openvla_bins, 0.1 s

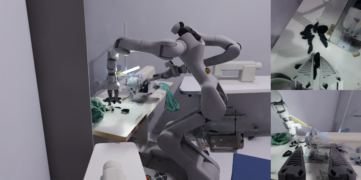R 138 -98 2110, -87 24 44, 35 -33 88, 119. L -174 85 2061, 1 87 50, 100 -5 7, 25. Camera 840, 0 -94 -34

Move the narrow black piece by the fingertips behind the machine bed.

128 128 128 128 128 128 253 128 126 133 130 132 129 51
